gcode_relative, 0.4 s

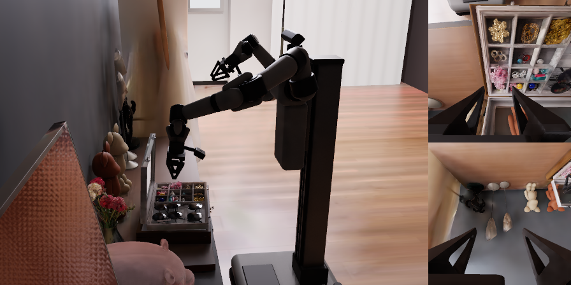R 280 -253 399, 78 0 -62, 2 100 2, 89. L 470 166 118, 9 0 -100, 6 100 0, 52. Camera 482 1800 838, -9 -93 -34, -100 10 0

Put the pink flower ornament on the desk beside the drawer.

T2 G91 G1 X-0.5 Y0.2 Z-3.9 A-0.1 B0.0 C-0.1 S54.0
